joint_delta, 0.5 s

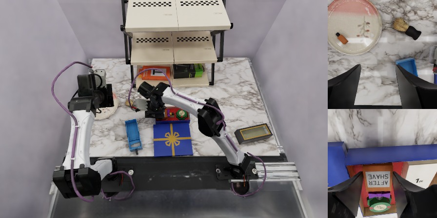R joints 53 137 124 -65 -1 -40, 308 73 48, 10 17 -98, 99 4 11, 46. L joints 5 63 65 -46 4 2, 290 324 215, 70 1 -71, 2 -100 1, 57. Camera -179 54 929, 51 -1 -86, -1 -100 0

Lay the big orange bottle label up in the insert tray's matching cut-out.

R473501485524425500486 L500500500500500500499
